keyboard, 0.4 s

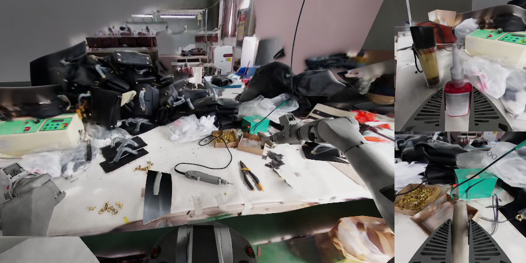R 384 494 741, -19 62 76, 97 0 24, 37. L -685 492 414, -81 43 40, 45 0 89, 58. Base. Camera 581, 0 51 86, 100 1 0

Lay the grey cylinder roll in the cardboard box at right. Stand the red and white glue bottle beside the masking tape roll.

R> a38 f2 w26 q2 x5 L> d15 f3 s18 e2 x7
